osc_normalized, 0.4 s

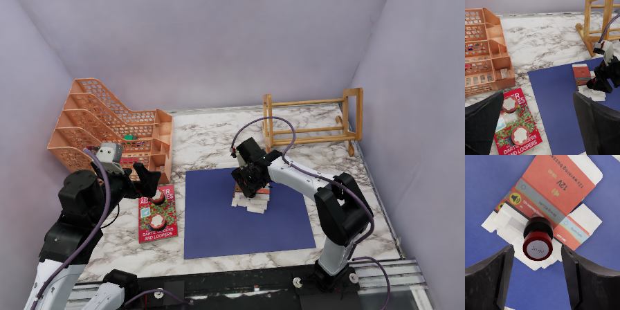R 316 -105 65, 33 21 -92, 53 -85 -1, 61. L 258 211 317, 90 -34 -27, -30 -93 20, 88. Camera -127 -18 934, 56 -2 -83, -7 -100 -2

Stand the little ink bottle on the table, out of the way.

[0.001, 0.001, -0.006, 0.004, -0.004, 0.002, 0.05, 0.000, 0.000, 0.000, 0.000, 0.000, 0.000, -1.00]
